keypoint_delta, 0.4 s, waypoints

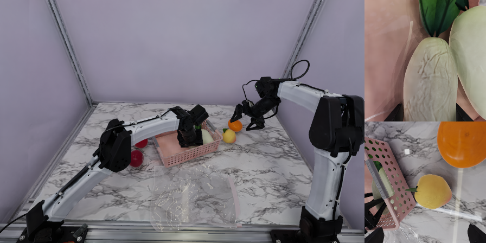R 277 522 601, -47 87 15, 88 48 -5, 92. L 67 622 563, 25 92 30, 97 -24 -6, 54. Camera 648, 1 65 76, 100 -2 0

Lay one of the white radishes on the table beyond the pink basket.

R500501500496497499504502500 L501496504490500506516495506
